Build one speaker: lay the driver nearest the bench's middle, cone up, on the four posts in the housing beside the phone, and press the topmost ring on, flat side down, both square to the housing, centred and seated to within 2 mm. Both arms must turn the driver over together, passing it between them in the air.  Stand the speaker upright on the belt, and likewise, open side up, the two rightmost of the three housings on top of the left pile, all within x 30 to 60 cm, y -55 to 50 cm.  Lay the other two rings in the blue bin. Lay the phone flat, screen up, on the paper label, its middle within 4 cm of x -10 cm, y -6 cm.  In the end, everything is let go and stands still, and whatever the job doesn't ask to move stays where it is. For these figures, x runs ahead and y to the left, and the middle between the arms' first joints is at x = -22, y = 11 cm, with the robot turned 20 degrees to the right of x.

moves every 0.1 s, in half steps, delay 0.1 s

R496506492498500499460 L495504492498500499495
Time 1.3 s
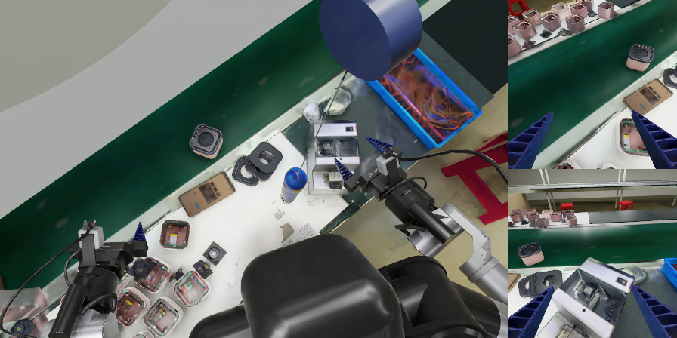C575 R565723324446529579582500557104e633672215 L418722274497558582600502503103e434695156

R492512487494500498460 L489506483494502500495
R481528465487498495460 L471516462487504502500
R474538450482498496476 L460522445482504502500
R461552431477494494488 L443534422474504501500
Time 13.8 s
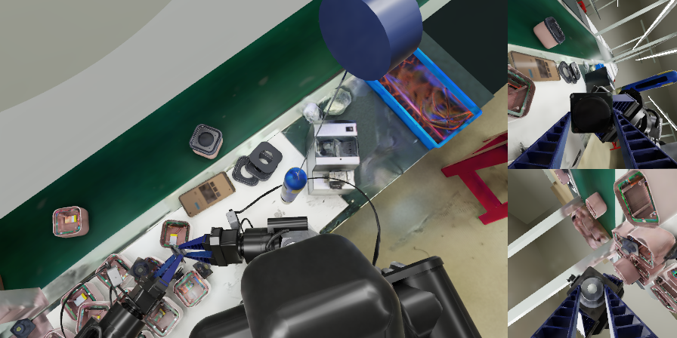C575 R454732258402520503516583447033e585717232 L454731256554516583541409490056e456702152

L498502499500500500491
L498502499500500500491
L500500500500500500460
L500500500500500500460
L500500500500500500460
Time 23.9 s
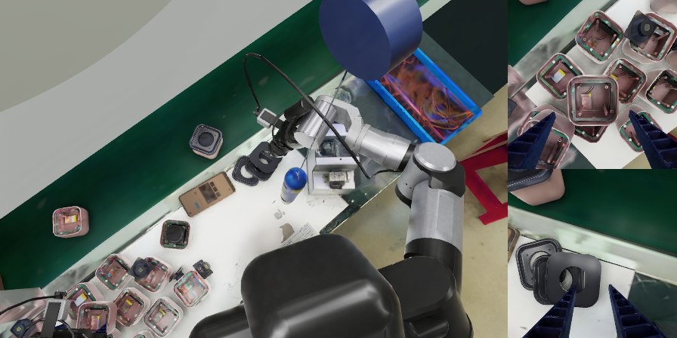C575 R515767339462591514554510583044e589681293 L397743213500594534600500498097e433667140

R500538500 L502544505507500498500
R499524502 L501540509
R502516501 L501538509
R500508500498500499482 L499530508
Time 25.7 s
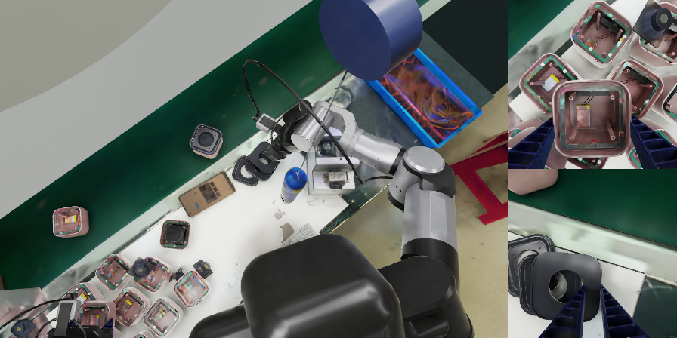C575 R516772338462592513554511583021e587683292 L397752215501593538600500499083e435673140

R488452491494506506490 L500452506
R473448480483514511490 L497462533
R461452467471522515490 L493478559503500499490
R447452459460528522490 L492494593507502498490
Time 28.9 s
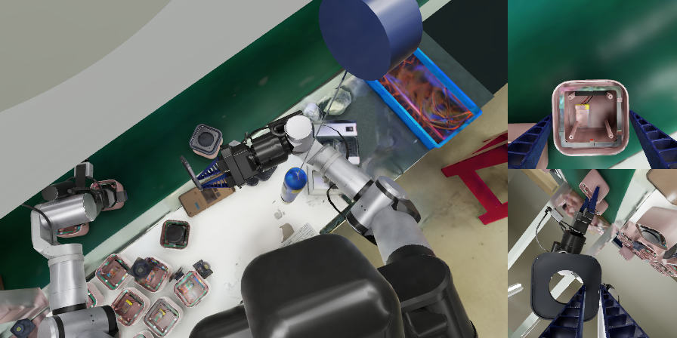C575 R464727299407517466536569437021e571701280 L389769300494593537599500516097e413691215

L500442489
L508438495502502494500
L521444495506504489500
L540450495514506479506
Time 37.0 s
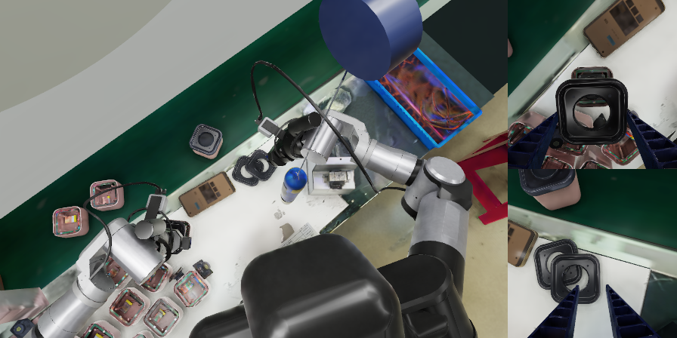C575 R513764333455588517554511583037e594686287 L444744268502598521600500490088e405681205

R496530501493500491500 L502538511500502500490
R493542502490498486500 L503552516e509516505
R495542502493498489500 L501554509e508514501
R497536503 L499546504
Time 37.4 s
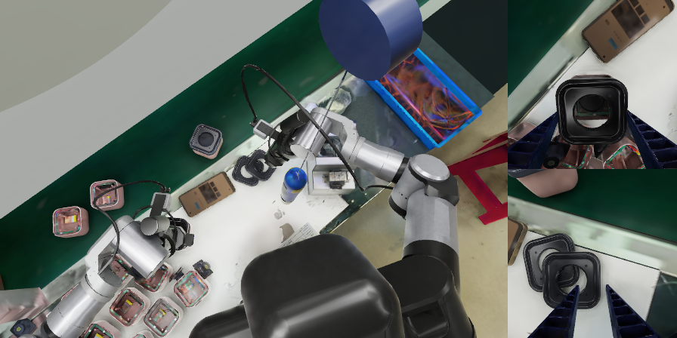C575 R512771332461592512554512584037e589688289 L444753270502598521599500489088e406684205

R499526502 L500536500
R498516499 L501526498
R501508498500500500489 L500518500
R503504499500500500489 L501516498
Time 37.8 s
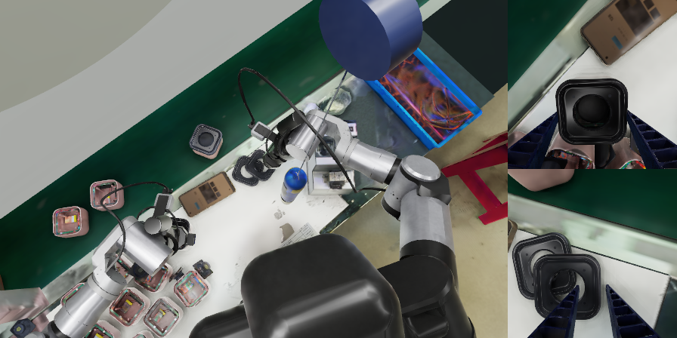C575 R512775332462592512554512583032e586689288 L444759270502598521599500489088e408686205

R502502501500500500484 L501514498
R502502501500500500489 L499512497
R502502501500502500478 L498512499
R500502500500500500479 L498512499
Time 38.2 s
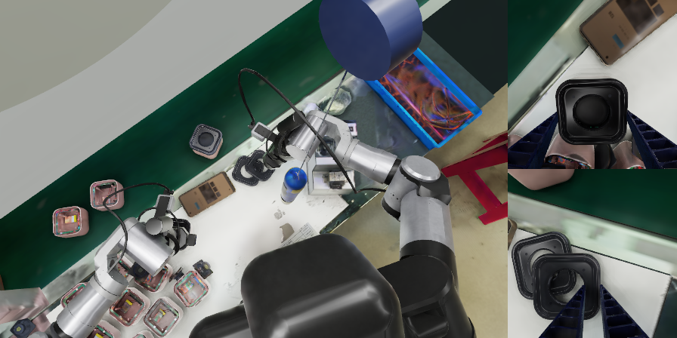C575 R512775332462592512554512583020e586689288 L444761270502598521599500489088e408687204

R500502500500500500480 L500508500
R502500501498500499480 L501508498
L501508496
L499508496
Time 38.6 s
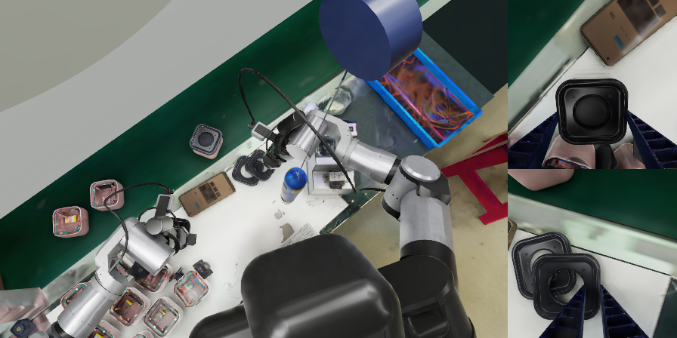C575 R512775333461592511554512583020e586689288 L444761271502598522599500489088e408687204

L499506496
L499502496
L499502496
L499502496
L501502496
L501502496
L499502496
L499502496
L501502496
L501502496
L499502496
L499502496
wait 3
L503502499500506500490
L506502502500510500490
L512502507500522500490
L519502513500532500490
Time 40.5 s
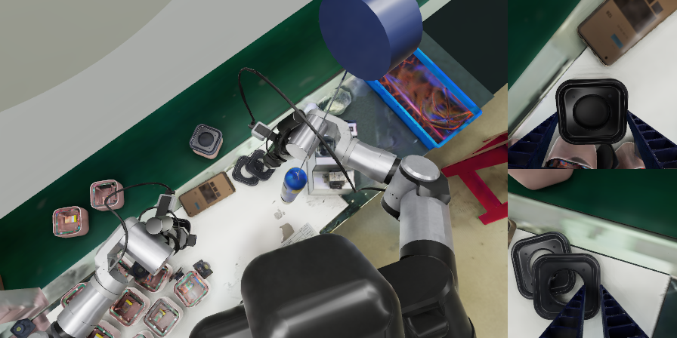C575 R512775333462592511554512583020e586689288 L445761271504598521598501480088e408687205

L520502516500534500490
L520502516501534498490
L517502511501524498490
L511502506500514500490
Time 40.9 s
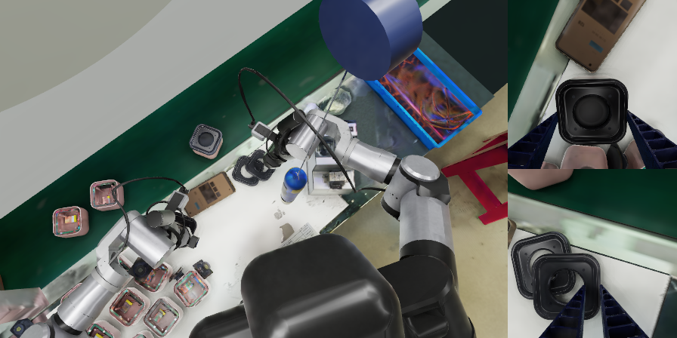C575 R512775333462592511554512583020e586689288 L448761274508598519591501459088e408686208

L507502505501506498490
L506502502
L504502501
L504502501
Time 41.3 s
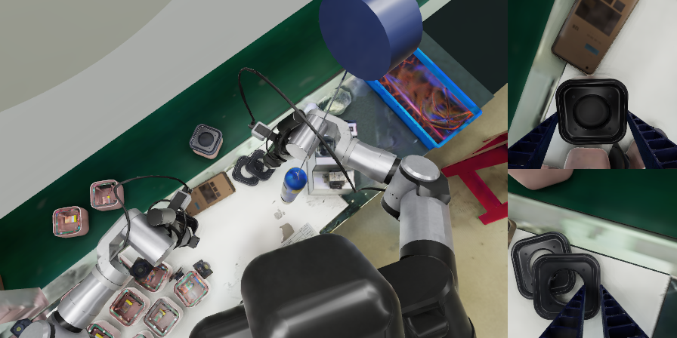C575 R512775333462592511554512583020e586689289 L448762274509598519590500456088e408686209

L504502501
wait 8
R500490500 L504502501500502500507
R500478500
R497450509502504501490 L504502501500500500514
R495428519504508501490
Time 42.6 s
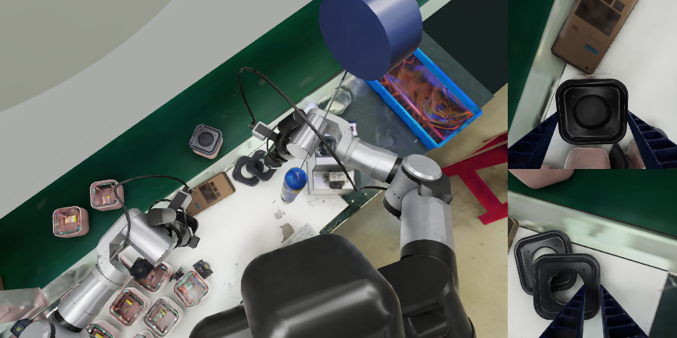C575 R513771332463592511555512582020e587687290 L449762274509598518590500456093e408686209

R504408542506516500490 L501498504502500501509
R513400558504522499490 L498496506
R530398570506530500490 L499498504508500496500
R545402574506536500490 L499500502511500493500
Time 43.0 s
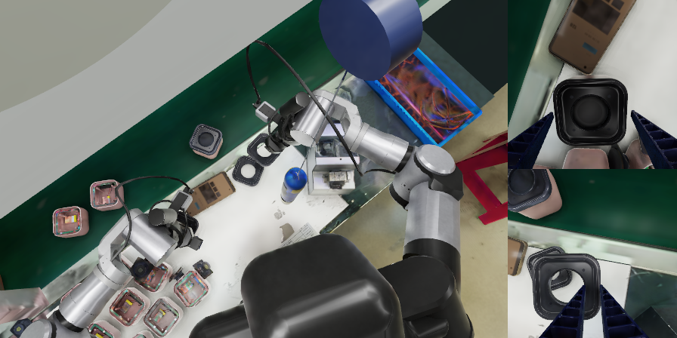C575 R517752343466592520569510572020e590679293 L449762274510597521590500456102e408686206

R567416573505538498490 L496508494521500490500
R578424571505540498490 L498510495531500486500
R596442563505542498490 L497522484537502481500
R604452555505542498490e537480492 L496528488542502479500
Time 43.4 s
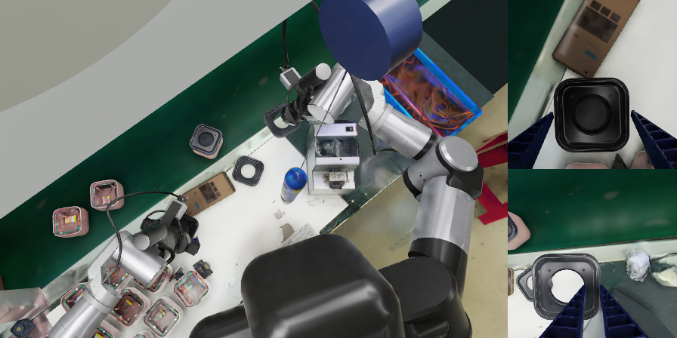C575 R534737357476592531587506548020e596671294 L449764274521589542589500455102e406684193

R613466545503540497490e539486486 L495540483531498484500
R618474539501540498490 L491548488523498489500
R626484533501542496490 L497538497513500492500
R626492527503542497490 L495530496
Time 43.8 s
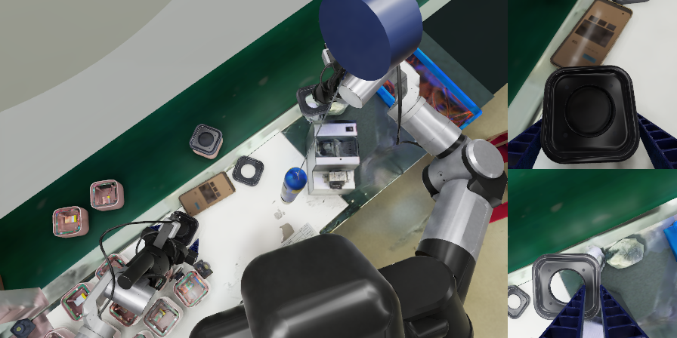C575 R558731366489592538598504520020e605667291 L448772272529577557589500455102e408684181

R628500521503540497490 L499512502500500500493
R630504517501538496490 L499502502500500500493
R629510513501538496490 L499500502500500500489
R629512509503538499490 L499500502500500500493
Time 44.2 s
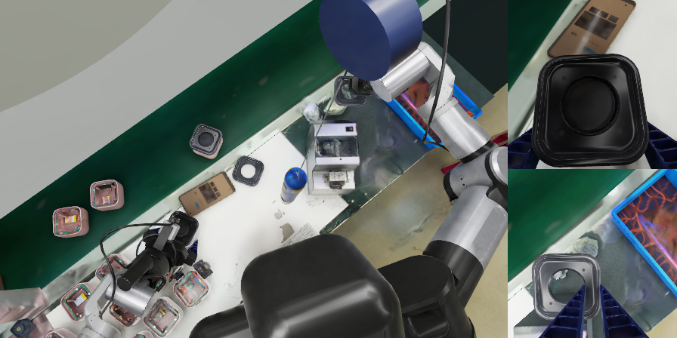C575 R585732369503592540600501491020e612664287 L448774272529577557589499455093e409685180

R628518504503538499490 L499498502502500501492
R630522500503538497490 L499498502502500501495
R629528496503536497490 L502500501500500500493
R628532493503536497490e512516485 L501498503500500500495
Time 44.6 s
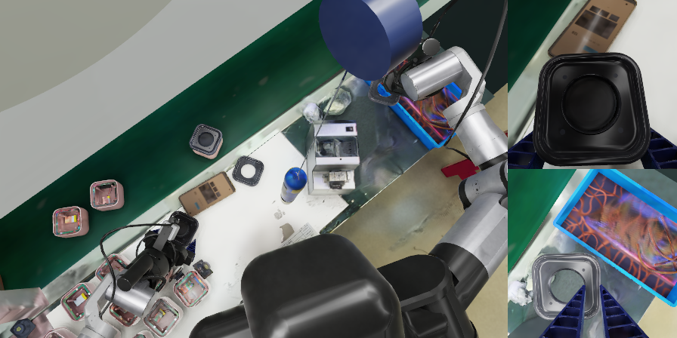C575 R612736369515591540594500465020e617664283 L448774272529577557589500455083e409685180

R625538490503538499490e504522489 L501498503500500500492
R619546488502538501490 L502500501500500500492
R609550486503534497490 L500500500500500500460
R595554485503530497490 L500500500500500500460
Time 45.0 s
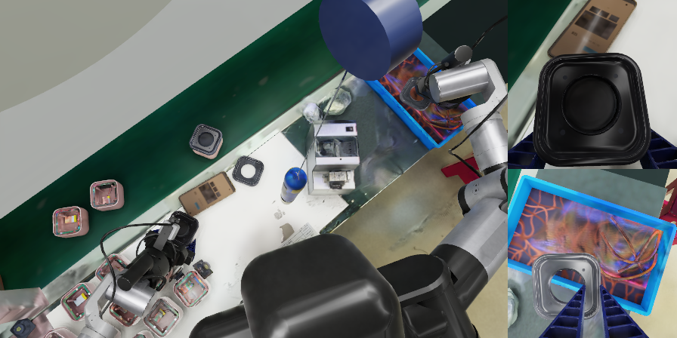C575 R637745367526589536581500442020e617668281 L448774273529577557589500455083e409685180

R559558490501518498490 L500500500500500500460
R534556495500510500490
R509548503
R506544502
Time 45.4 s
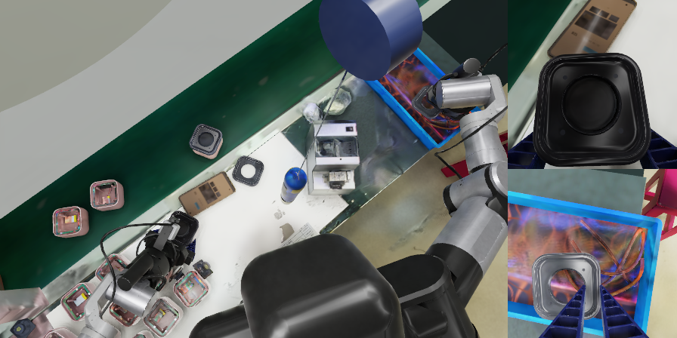C575 R646757365530589534575500434020e613673284 L448774273529577557589500455083e409685180

R501532504
R501522503
R501508504
hold
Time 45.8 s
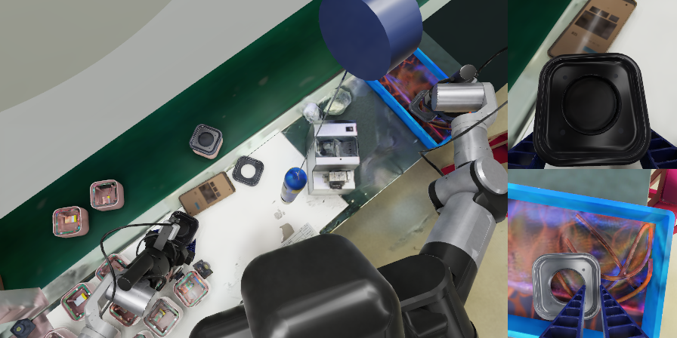C575 R646762366529590533575500434020e608675286 L448774273529577557589500455083e409685180

R501498504
R501498504
hold
hold
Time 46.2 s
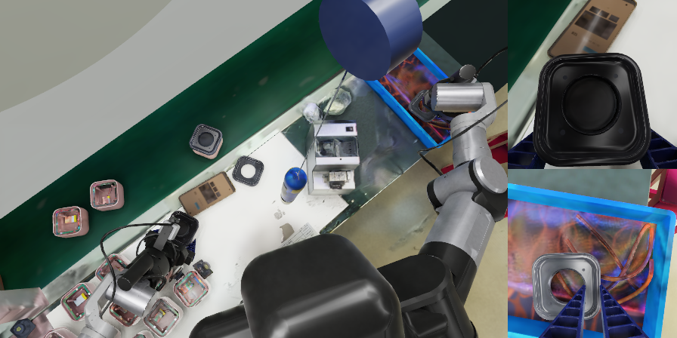C575 R646762366530589534575500434020e608675286 L448774273529577557589500455083e409684180

hold
R498500499500500500514 L500488500
R500500500500500500505 L500476500
R503500499500500500511 L499464504
R501500498500500500506 L499458504
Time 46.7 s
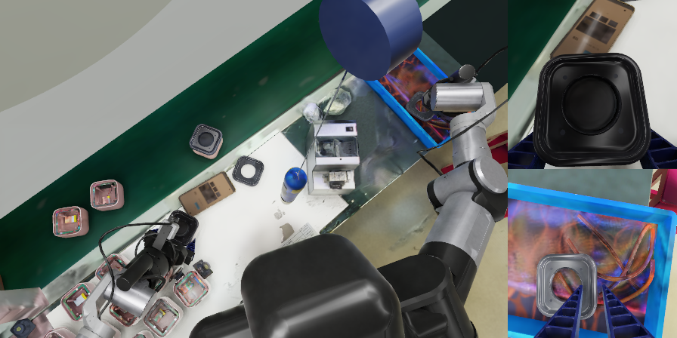C575 R646762366530589534575500434029e608675286 L448770273529577557590500455083e408683181

R496490499 L488468528502494501490
R499480496 L478484549500488500490
R491462495 L462494582502482501490
R483450494500496500500 L448502602502478501490
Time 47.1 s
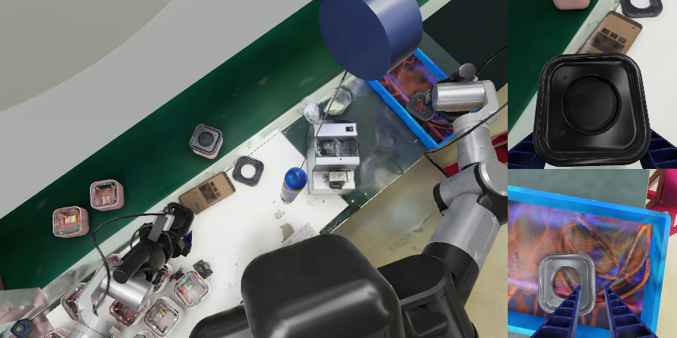C575 R645758365530589533575500434033e612673283 L444766282524577559593500463083e408685186

R459452502500484500508 L440504612502474501490
R438462507499474502509 L436504617499472502490
R410468514499462502505 L435502619500472500490
R396470517500456500500 L434498618502472501490e536534590
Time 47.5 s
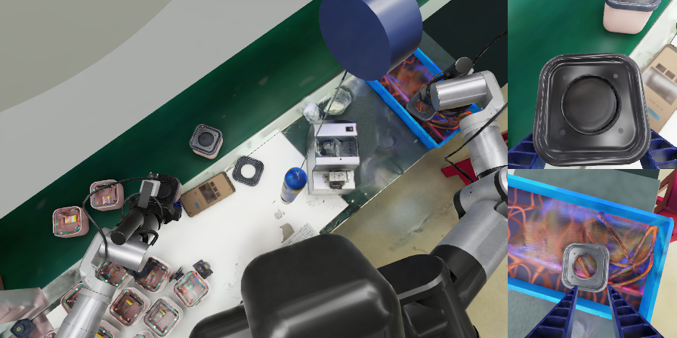C575 R633749367524589538586499448041e618670280 L432767306513577563598499481083e412692201

R379474518499450502500 L438500599499476502490e535526581
R377478515500448500500 L448502585500478500490
R373480516500448500500 L460516558500484500490
R370484512500446500500 L475528533500490500490
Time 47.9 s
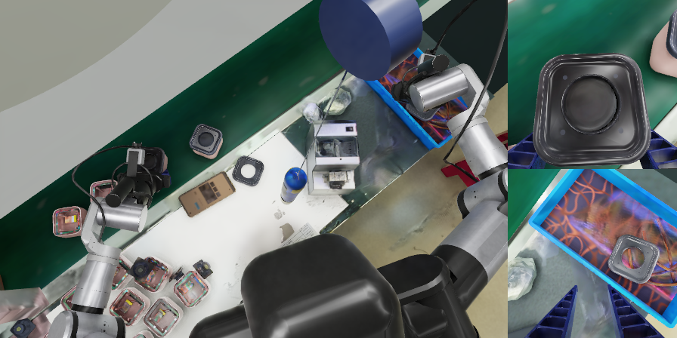C575 R608744370508590544599499483041e618669281 L422768324503577564600500496083e418697215

R369488508501446498500 L487536512
R372490502501448498500 L497536503
R369492497501448498500 L498526499
R370494493501448498500 L498514499
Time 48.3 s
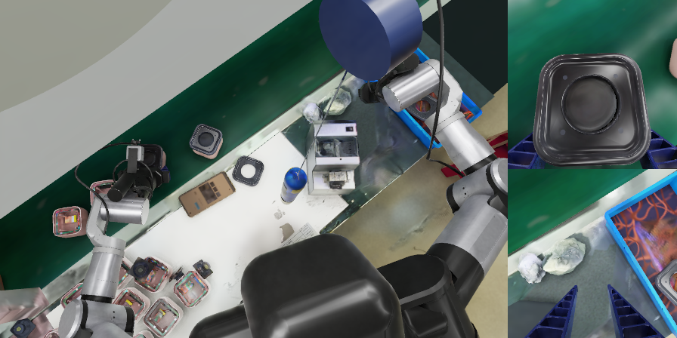C575 R582742371493589544597497523041e613671284 L421775325501577564600500498083e421698219

R369498486503448499500 L497506501
R370500483503448499500 L499506502
R371506474503448499500 L499504502
R373508469503450499500e457526514
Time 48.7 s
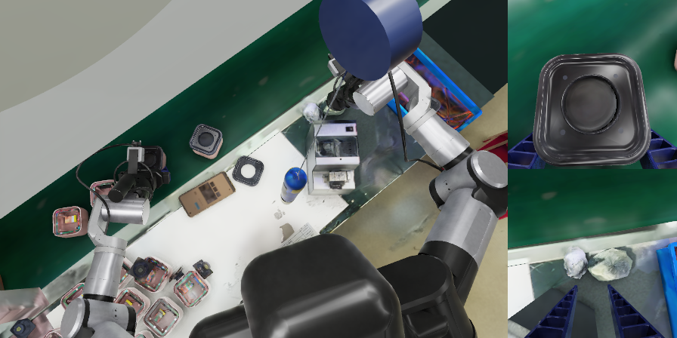C575 R555743368478589540581495558041e605674288 L420776325501577564600500498083e422699220

R377516457502450501500e458530510
R380516454501452503500
R388524446501456503500
R388528438501458504500
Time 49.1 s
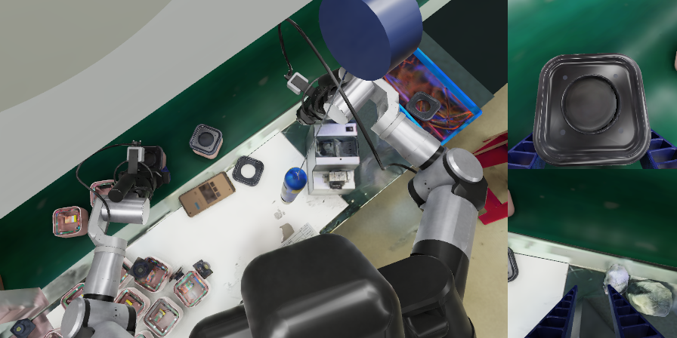C575 R530747358464588531556494583041e597679290 L420776325501577564600500498083e422699220

R398536429500458506500
R404540425499462508500
R417548419497466508500
R426550418497470508500
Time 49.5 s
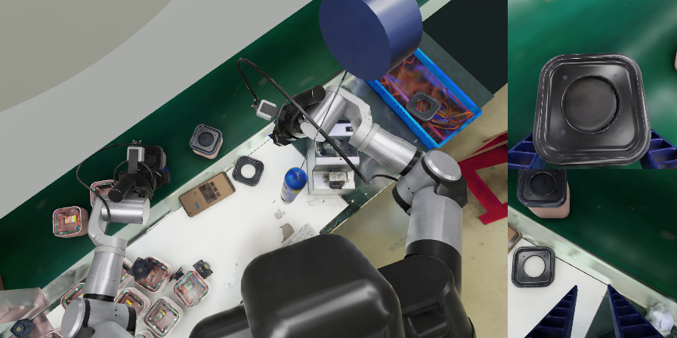C575 R510755343453586519530496595041e591685289 L420776325501577564600500498083e422699220

R442544430495478507500
R457538442495482507500
R475526463496490505500
R486518474497494503500
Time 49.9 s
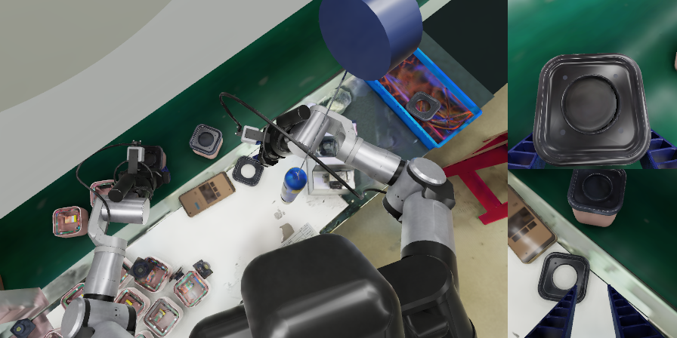C575 R501763332447584510517499598041e588690287 L420776325501577564600500498083e422699220

R491508488
R498504493
hold
hold
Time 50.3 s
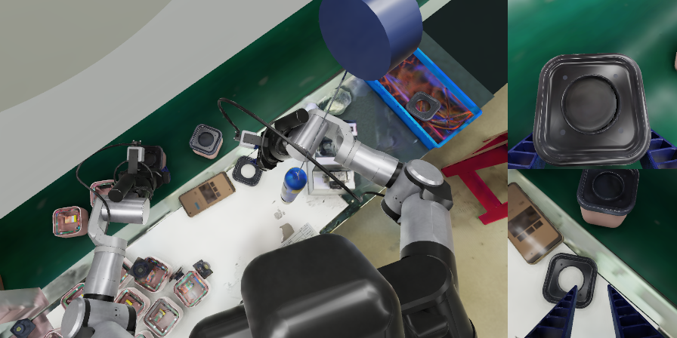C575 R500764330446584509516499599041e587691287 L420776325501577564600500498083e422699220

R497508497 L500500500500500500506
R495516496
R493534495 L500500500500500500514
R493548495
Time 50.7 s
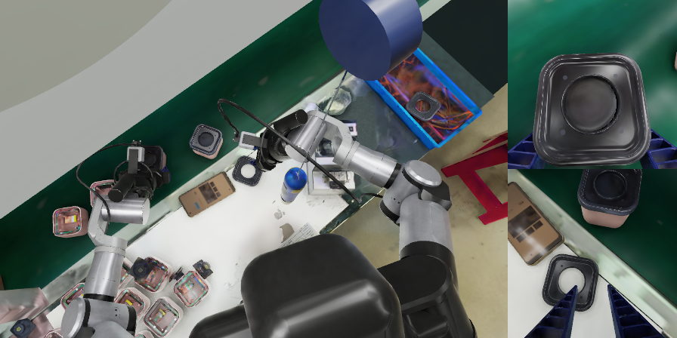C575 R498767330446584509516499599041e586692286 L420776325501577564600500498087e422699220

R496546494
R499538497 L500500500500500500496
R500526500 L500500500500500500507
R503518499 L500500500500500500509
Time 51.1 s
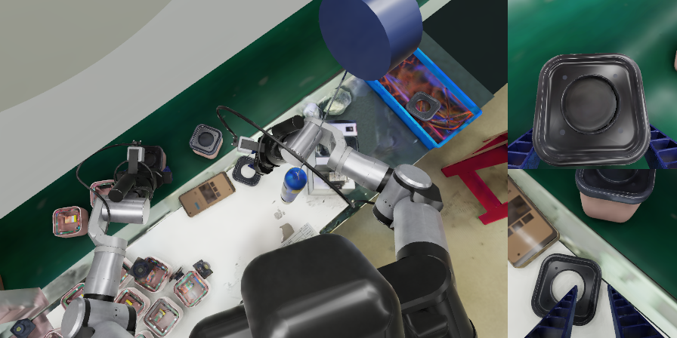C575 R498774330446584509516500599041e583695285 L420776325501577564600500498097e421699219

R503508499498500499485 L500492494500500500506
R501504498498500499485 L499484485
R499500497500500500483 L497464467
R498498499500500500490 L497446454
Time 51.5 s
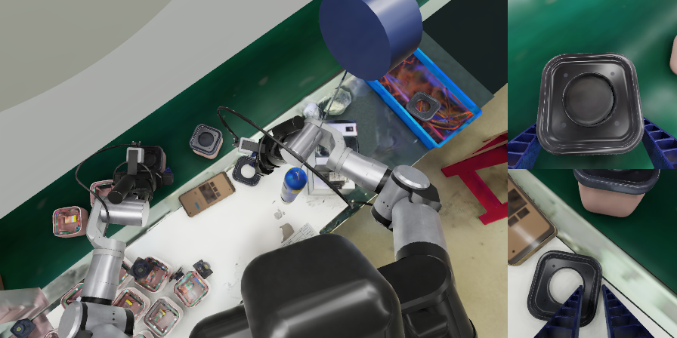C575 R498776330446584508516500599023e582695284 L420772322501577564600499499102e419697215

R498500499500500500477 L503440452500502500500
R500500500500500500477 L506444453500504500500
R498500499500500500478 L524456458497518503500
L539468463494532504500
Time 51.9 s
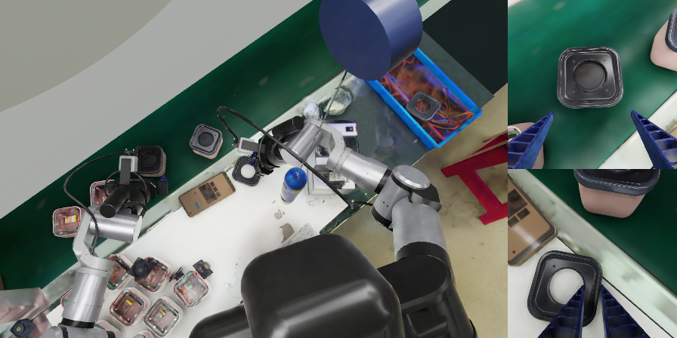C575 R498776330446584508516500599022e582695284 L422761313504578563600500493102e413693207

L563480468494546504500
L577486469492558505500
L592492474489564507495
L597498478489566507495e505494544
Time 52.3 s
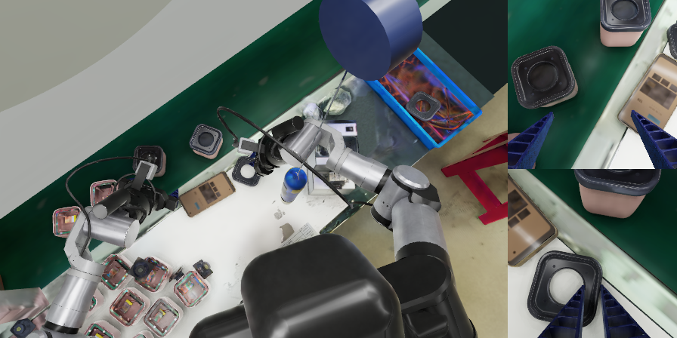C575 R498776329446584508516500599022e582695284 L438758306525582551588502453101e409687209

L596504482492560505500e516506549
L588508485492552505500
L574508491492542504500
L560508494493534502500
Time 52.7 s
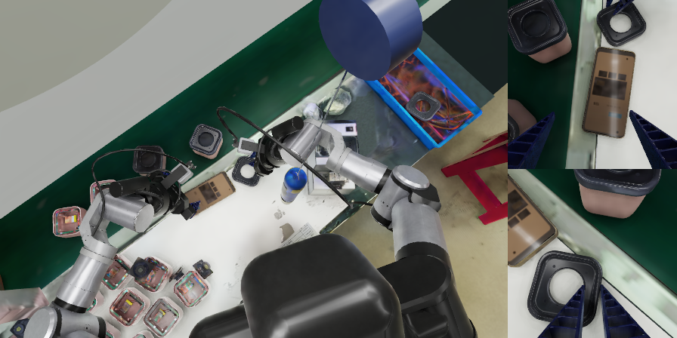C575 R498776329446584508516500599022e582695284 L458759303540585533562501422098e412687218

L536506494495522502500
L522504497497512501500
L509502499
hold
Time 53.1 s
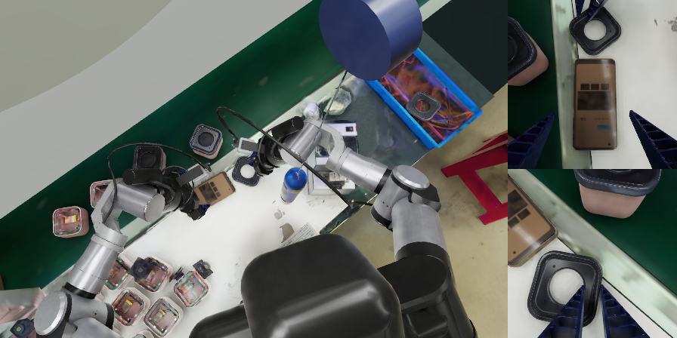C575 R498776329446584508516500599022e582695284 L463760302543586527553500415098e414688223

hold
hold
R500488500 L501512498
R500478500 L503522499
R504456512502502501490 L508544501
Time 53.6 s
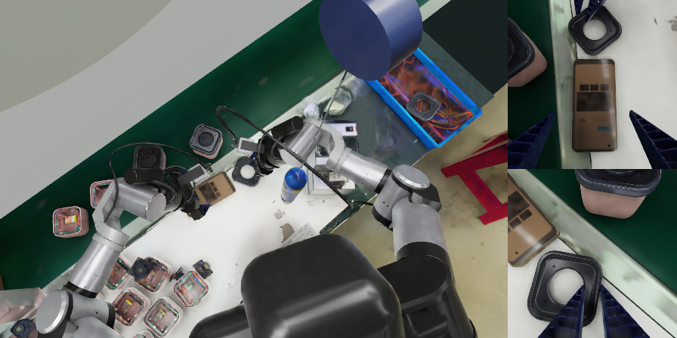C575 R498774329447584508516501599022e583694285 L464762302543587526553500415098e415689224

R509438522502506501490 L510562502500502500500
R525428549504516501490 L507560498
R539428569504524501490 L501548498
R559434583504532499490 L498534499
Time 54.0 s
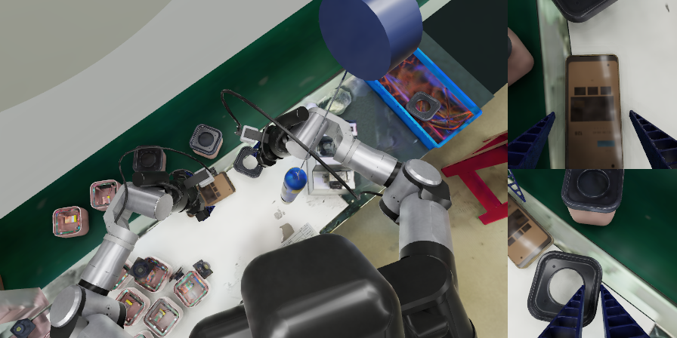C575 R503761338448584515527500596022e588689287 L465773303543586526552500415098e419693225

R568438589504538499490 L499524497
R580446589503540499490 L498512499500500500486
R586450586503542499490 L500504500500500500486
R596458582503546497490 L500500500500500500483
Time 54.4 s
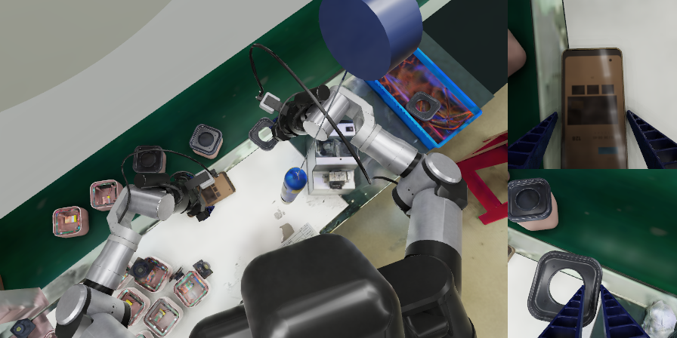C575 R519750356456584531555498584022e594683289 L465776302543587526552500414085e420694225

R598464576503546497490 L500500500500500500490
R604468572503546497490 L500500500500500500460
R610472567503548497490 L500500500500500500460
R614476561503548499490e517492495 L500500500500500500460
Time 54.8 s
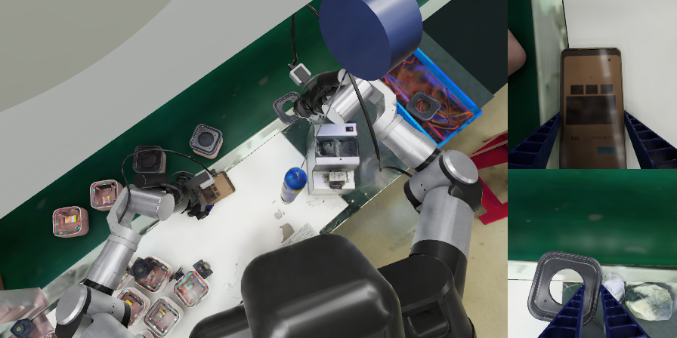C575 R541744371472584546581495559022e598679290 L465776302543587526552500415080e420694225

R616480555503548499490e514494497
R621488548503550499490
R622490544503548499490
R627496536503548499490
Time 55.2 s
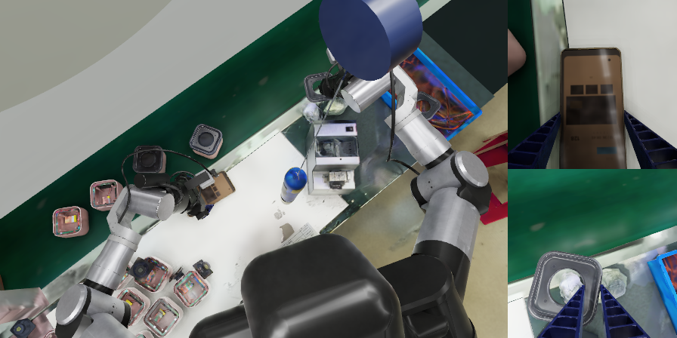C575 R565740382491583554596493527022e601677289 L465776302543587526552500415080e420694225

R631498531504548499490
R630504522504548499490
R630506517504548499490
R628512510506544502490
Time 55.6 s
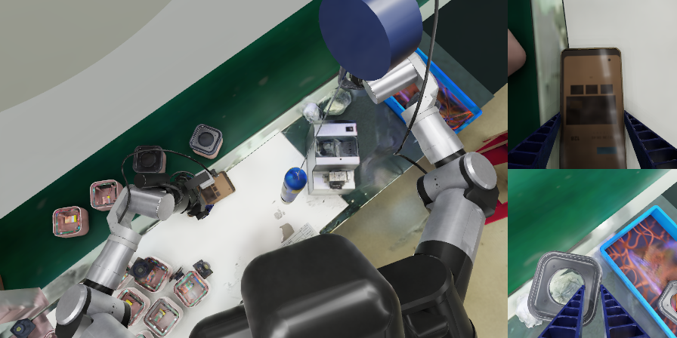C575 R592741387511581557599493491022e604676288 L465776302543587526552500415080e420694225

R632518505508544503490
R634528495508544501490
R627532489510540502490
R611540481509532503490
